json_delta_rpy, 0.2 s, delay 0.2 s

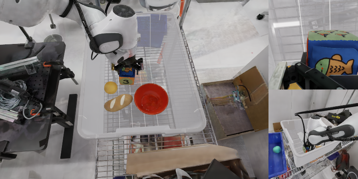R 696 72 57, 0 -2 -100, 100 -4 0, 89. Camera 719 -352 708, 1 45 -89, 100 -3 0

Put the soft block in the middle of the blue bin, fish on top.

{"arm": {"position": {"x": 1.4, "y": -0.2, "z": 0.4}, "rotation": {"roll": -0.1, "pitch": 0.0, "yaw": 0.0}, "grip": 0.55}}
